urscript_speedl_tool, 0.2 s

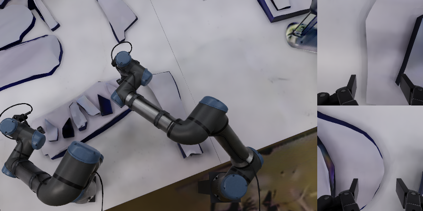R -165 1573 591, 0 100 0, 81 -1 58, 56. L -659 1568 263, 0 100 0, 86 0 51, 64. Camera 1657, 0 96 27, 100 0 0

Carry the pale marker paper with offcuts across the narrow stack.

speedl(in_tool([-0.002, 0.009, -0.003, 0.00, 0.00, 0.00]), a=5) # right
rq_move(92) # right
speedl(in_tool([0.002, -0.006, 0.000, 0.03, 0.01, -0.02]), a=5) # left
rq_move(70) # left
